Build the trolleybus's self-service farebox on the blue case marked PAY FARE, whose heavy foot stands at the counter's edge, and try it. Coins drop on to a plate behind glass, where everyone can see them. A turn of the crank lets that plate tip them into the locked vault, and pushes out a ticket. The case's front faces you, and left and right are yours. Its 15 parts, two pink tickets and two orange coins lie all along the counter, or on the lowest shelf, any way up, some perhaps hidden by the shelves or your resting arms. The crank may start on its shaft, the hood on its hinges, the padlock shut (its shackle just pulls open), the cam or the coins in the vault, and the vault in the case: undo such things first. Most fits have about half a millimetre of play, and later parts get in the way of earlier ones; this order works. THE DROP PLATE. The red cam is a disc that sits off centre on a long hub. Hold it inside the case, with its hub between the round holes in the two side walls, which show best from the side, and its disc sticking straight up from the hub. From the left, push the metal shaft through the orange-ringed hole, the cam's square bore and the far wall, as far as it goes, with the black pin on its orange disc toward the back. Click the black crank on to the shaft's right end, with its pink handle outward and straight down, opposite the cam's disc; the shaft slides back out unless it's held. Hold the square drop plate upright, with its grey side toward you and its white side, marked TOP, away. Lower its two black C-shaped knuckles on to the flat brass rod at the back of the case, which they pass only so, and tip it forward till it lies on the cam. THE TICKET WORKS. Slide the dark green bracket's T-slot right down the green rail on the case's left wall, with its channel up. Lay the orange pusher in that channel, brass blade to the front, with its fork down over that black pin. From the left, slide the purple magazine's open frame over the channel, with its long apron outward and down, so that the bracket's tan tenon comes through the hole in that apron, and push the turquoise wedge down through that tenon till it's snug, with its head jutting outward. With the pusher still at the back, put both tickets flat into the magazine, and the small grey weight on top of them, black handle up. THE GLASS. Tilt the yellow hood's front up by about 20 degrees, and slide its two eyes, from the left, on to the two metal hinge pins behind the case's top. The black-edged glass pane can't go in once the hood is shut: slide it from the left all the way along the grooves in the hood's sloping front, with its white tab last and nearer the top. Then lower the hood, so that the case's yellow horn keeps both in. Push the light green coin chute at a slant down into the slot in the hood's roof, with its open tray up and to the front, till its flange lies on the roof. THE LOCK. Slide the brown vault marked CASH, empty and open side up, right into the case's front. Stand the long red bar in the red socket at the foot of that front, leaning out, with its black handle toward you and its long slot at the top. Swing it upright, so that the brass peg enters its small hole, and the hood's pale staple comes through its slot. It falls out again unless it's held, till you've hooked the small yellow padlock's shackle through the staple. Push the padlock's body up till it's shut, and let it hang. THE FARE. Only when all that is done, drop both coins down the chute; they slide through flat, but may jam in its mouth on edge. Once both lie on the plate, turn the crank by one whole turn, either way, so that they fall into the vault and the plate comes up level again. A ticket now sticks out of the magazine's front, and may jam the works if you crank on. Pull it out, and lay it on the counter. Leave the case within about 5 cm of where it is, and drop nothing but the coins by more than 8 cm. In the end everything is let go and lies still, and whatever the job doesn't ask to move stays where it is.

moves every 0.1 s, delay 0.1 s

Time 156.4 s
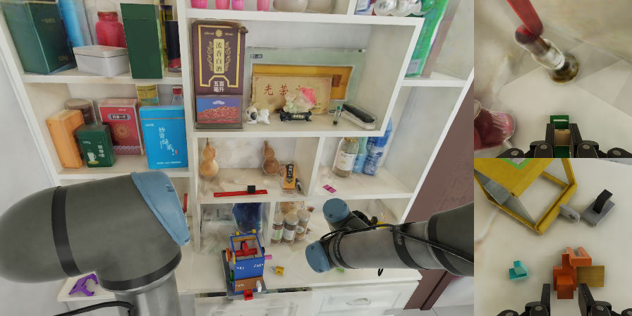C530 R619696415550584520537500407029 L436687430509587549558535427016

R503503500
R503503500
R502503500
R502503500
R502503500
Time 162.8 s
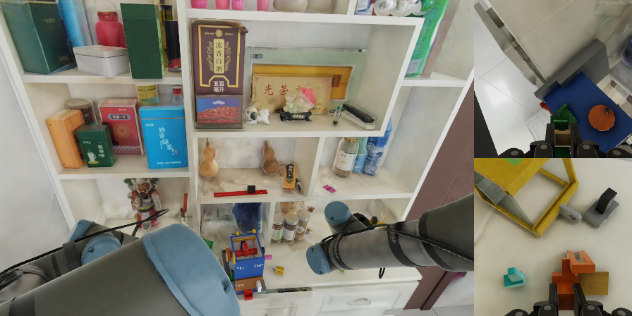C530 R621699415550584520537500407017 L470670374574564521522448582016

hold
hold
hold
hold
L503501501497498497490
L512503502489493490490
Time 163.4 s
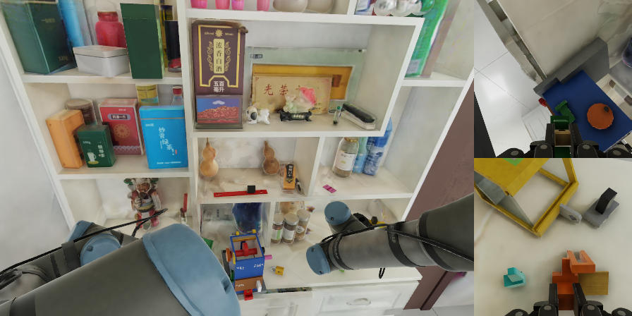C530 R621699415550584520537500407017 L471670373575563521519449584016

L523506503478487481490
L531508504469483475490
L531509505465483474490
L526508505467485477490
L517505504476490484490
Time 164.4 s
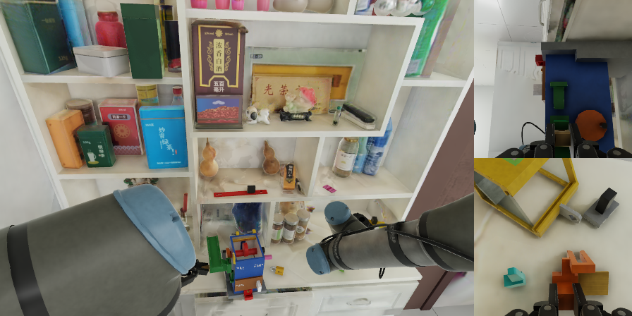C530 R621699415550584520537500407017 L484673376591538518481500598016

hold
L502501500
L504500500
L505500501
L505499501
L504499501
L503501501
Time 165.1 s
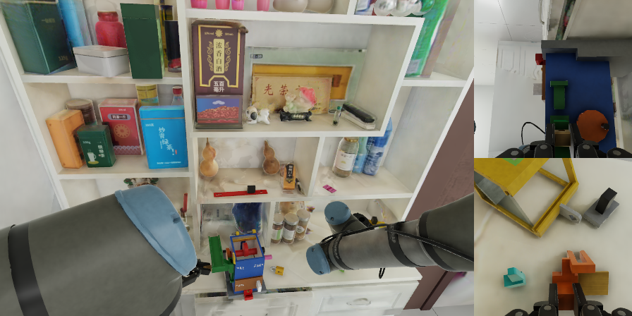C530 R621699415550584520537500407017 L486673376591538517481501598016

L501502500
L500503500
L500503500
L500503500
L500503500
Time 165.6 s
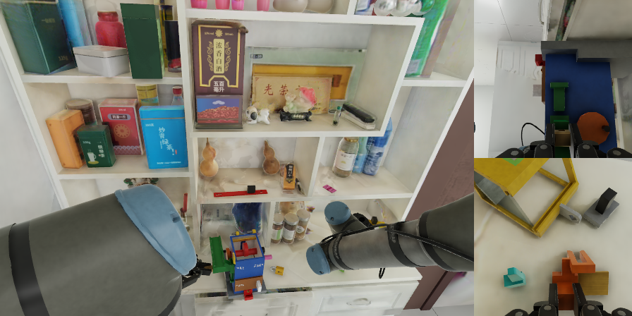C530 R621699415550584520537500407017 L487674376591538518481500598016

L500503500
L500503500
L500503500
L500503500
L500503500
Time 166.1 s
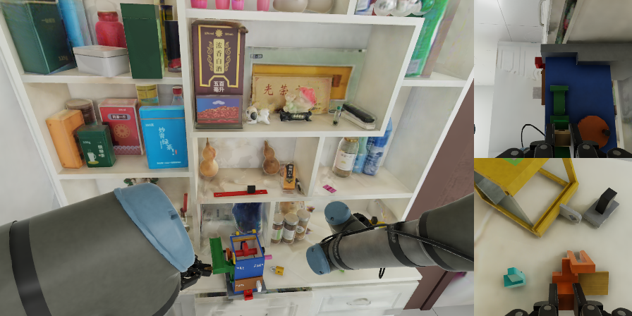C530 R621699415550584520537500407017 L487675376591538518481500598016

L500503499
L500503499
hold
hold
hold
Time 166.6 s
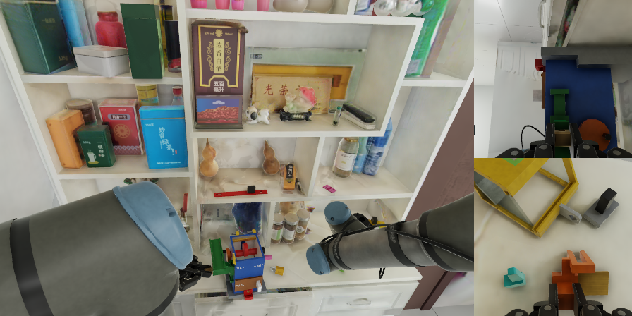C530 R621699415550584520537500407017 L487676376591538518481500598016

hold
L500503500
L500506500
L500508500
L500507500
L500506500
L500505500
L500505500
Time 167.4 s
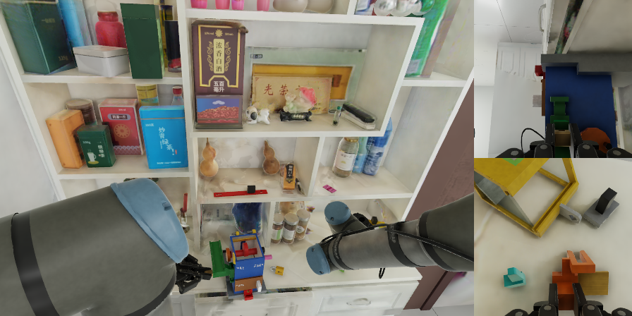C530 R621699415550584520537500407017 L487679376591538518481500598016

L500505500
L500504500
L500504500
L500503500
L500503500
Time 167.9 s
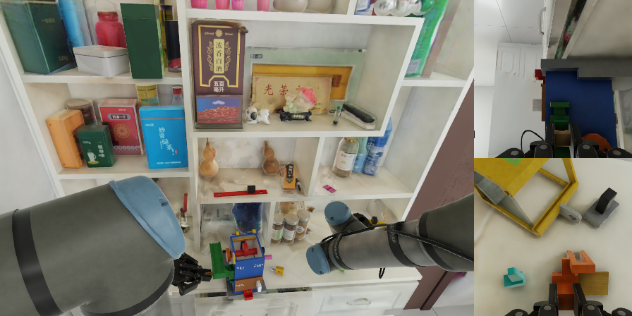C530 R621699415550584520537500407017 L487681376591538518481500598016

L500502500
L500503500
L500503500
L500503500
L500503500
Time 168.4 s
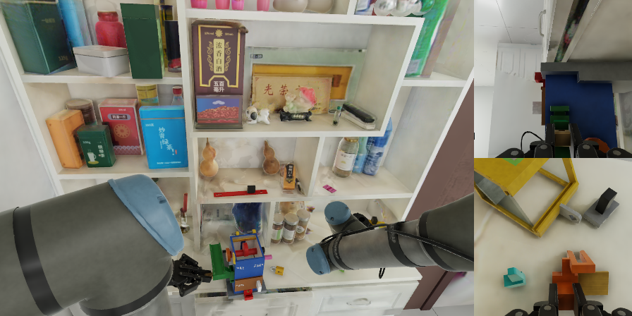C530 R621699415550584520537500407017 L487683376591538518481500598016

L500503500
L500503500
L500502500
L500503500
L500502500
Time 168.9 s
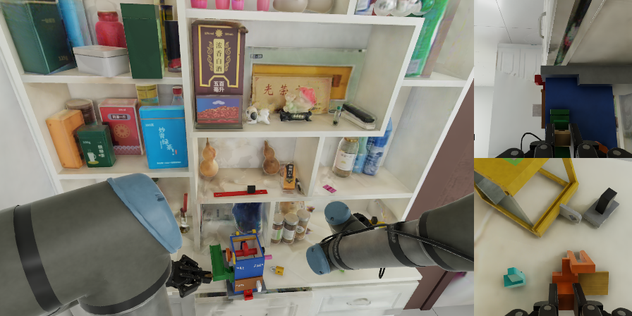C530 R621699415550584520537500407017 L487684376591538518481500598016

hold
hold
hold
hold
L500500500500500500514
L500500500500500500513
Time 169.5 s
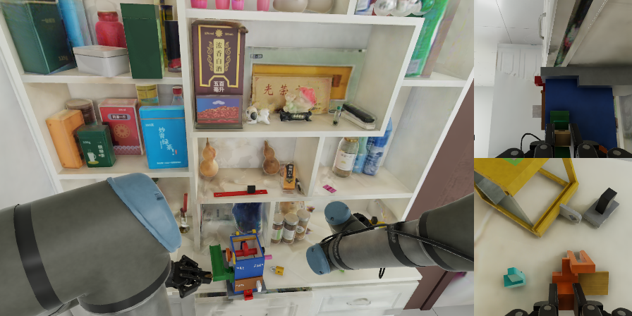C530 R621699415550584520537500407017 L486684376591538518481500598016

L500500500500500500513
L500500500500500500506
hold
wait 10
L484498497496500502500
L454494488489499504500
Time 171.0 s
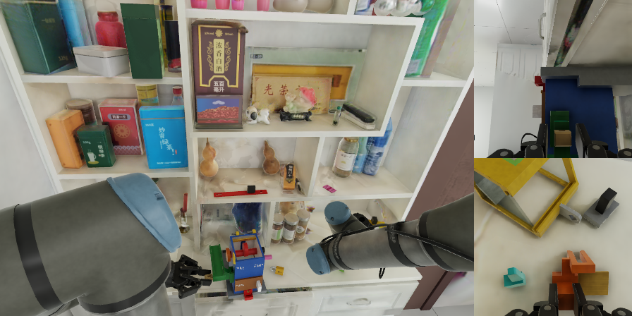C530 R621699415550584520537500407017 L486684376591538517481501598029

L441490484487498505500
L461492488492498503500
L488496496
hold
hold
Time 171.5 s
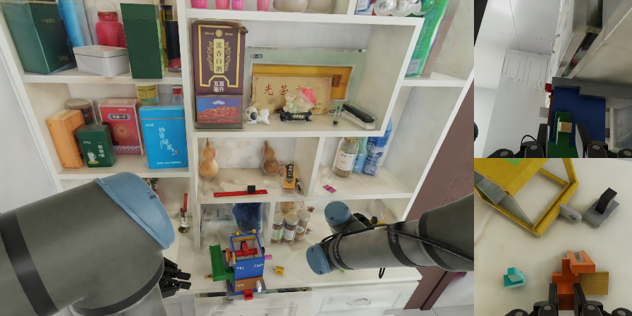C530 R621699415550584520537500407017 L471682371589544514479512597029

hold
L499502499500502502500
L497508495501505506500
L493516490503510513500
L487524486505514520500
L479530485505518526500
L468532488506519531500
L457530495507519535500
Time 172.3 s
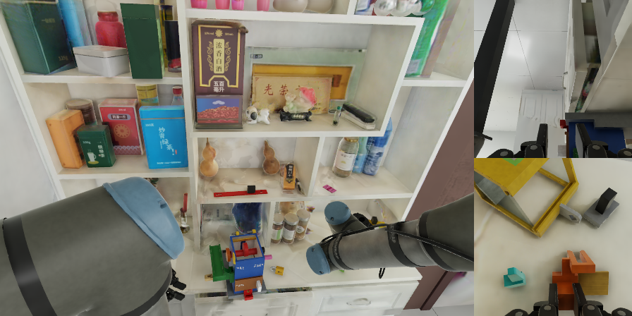C530 R621699415550584520537500407017 L465691366575566501496503600029

L447523503508517538500
L441514510508514540500
L439503515509511539500
L440492519510508537500
L446484521510505533500
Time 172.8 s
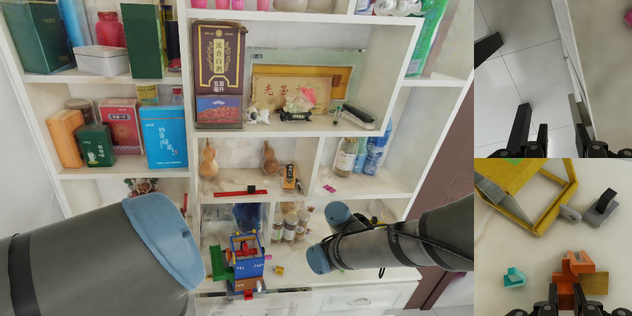C530 R621699415550584520537500407017 L440698369524597498520497598029

L454480520509503528500
L466481515507502521500
L479486509504501513500
L491493504502500506500
L498498501
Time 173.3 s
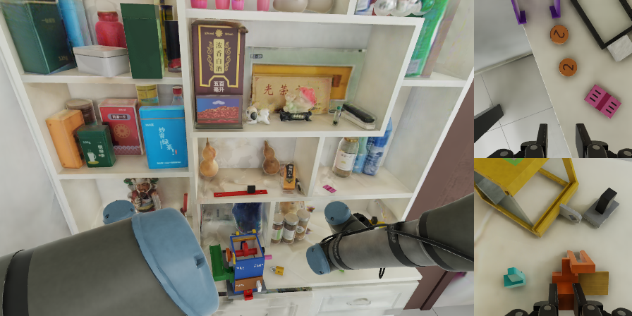C530 R621699415550584520537500407017 L423691376488599508525495597029

hold
hold
hold
L495502501500499502500
L481506504500498508500
L463511507500496516500
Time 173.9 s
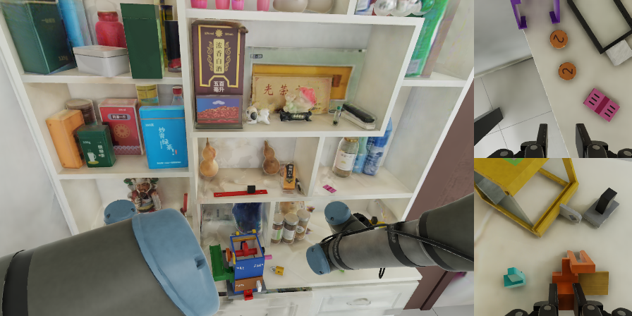C530 R621699415550584520537500407017 L422691376485599509525495597029

L449512508500494524500
L443509507501492528500
L445504505503490529500
L452499501504490527500
L464497499504491522500
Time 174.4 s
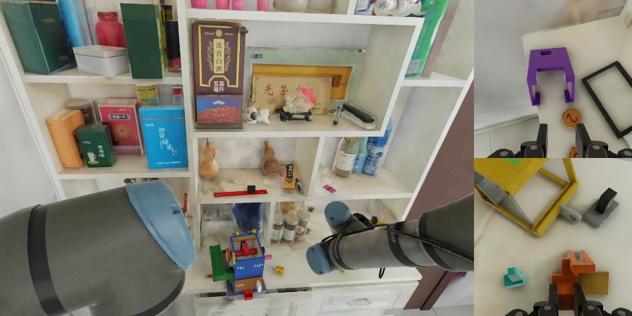C530 R621699415550584520537500407017 L399694379448585506514501599029

L478497498502495514500
L491499499501498506500
L498500499
hold
hold
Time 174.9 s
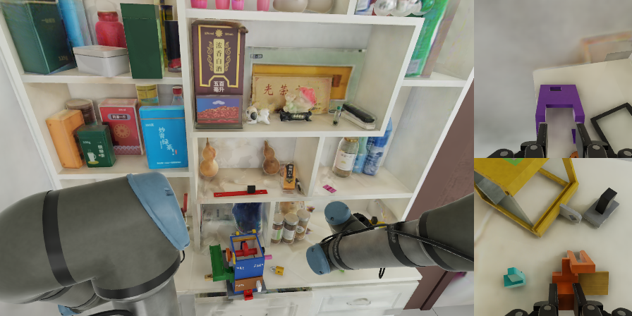C530 R621699415550584520537500407017 L391692378435575505508500600029

hold
L497504500500500500538
L495506500500500500538
L494507500500500500536
L495506500500500500524
L495506500500500500512
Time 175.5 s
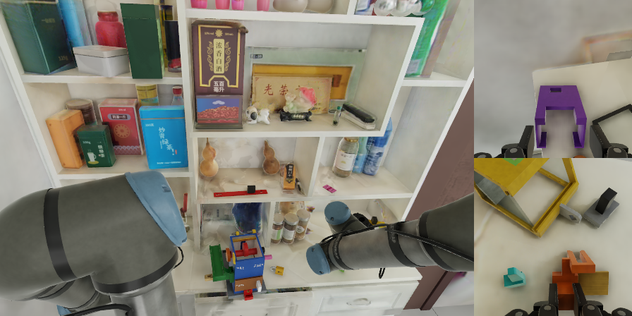C530 R621699415550584520537500407017 L390694378434575505508500600061

L495506500
L495505500
L496505500
L497503500
L497503501
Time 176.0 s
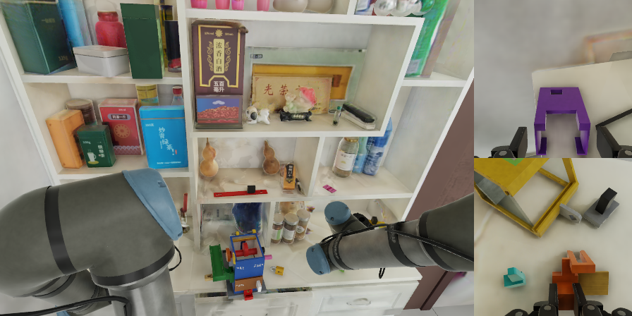C530 R621699415550584520537500407017 L388696378434575505508500600067

L497502501
L497503501
L497502501
L497503501
L498502501
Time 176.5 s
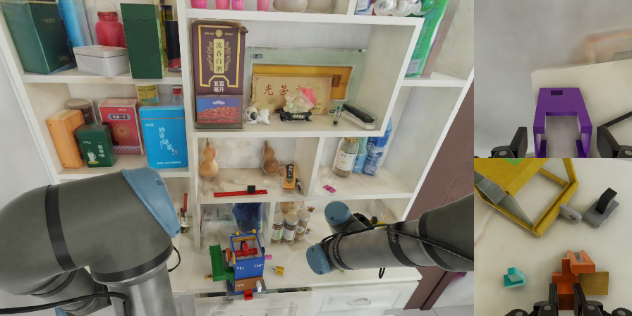C530 R621699415550584520537500407017 L387698378434575505508500600067

L498502500
L498501500
L497502500
L498503501
L498503501
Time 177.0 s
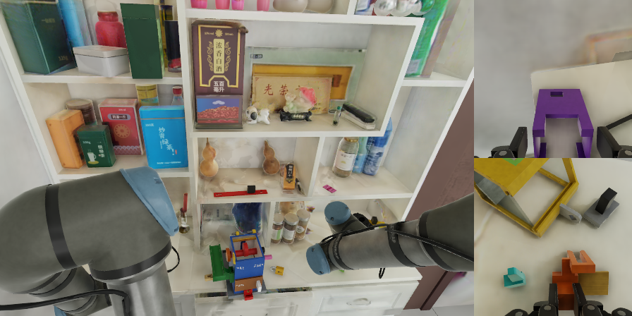C530 R621699415550584520537500407017 L386699378434575505508500600067

L498502501
L497501500
L497502500
L498501501
hold
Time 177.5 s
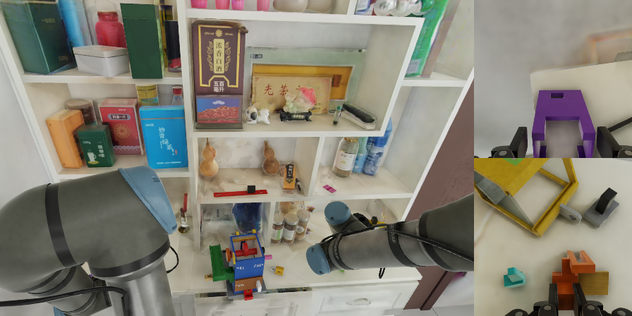C530 R621699415550584520537500407017 L385700378434575505508500600067

hold
hold
hold
L500500500500500500460
L500500500500500500460
L500500500500500500460
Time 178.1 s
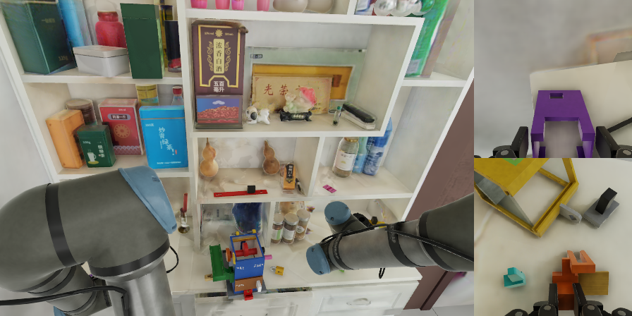C530 R621699415550584520537500407017 L385700379434575505508500600060

L500500500500500500460
L500500500500500500460
L500500500500500500460
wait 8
R496494501
R486478503500500502490
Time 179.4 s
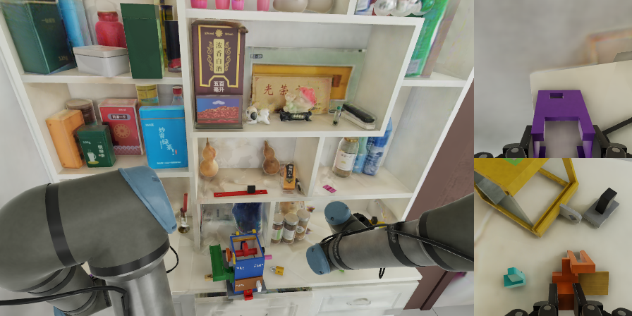C530 R621699415550584520537500407017 L385700379434575505508500600054

R472453505501499505490
R461430503502499508490
R456414496503499509490
R457406486503500509490
R462405477502499509490
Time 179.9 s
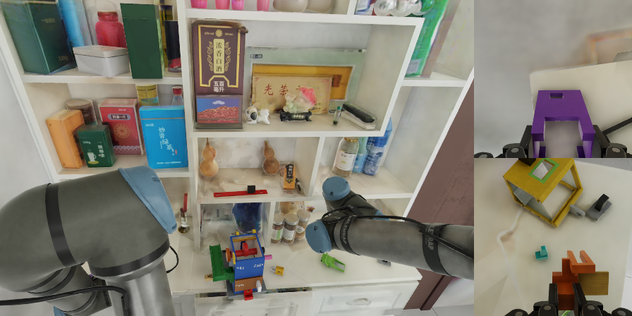C530 R607674414542588522538505408017 L385700379434575505508500600054

R471414471501499508490
R480430471501499507490
R489454479501500505490
R495479490
R499494498
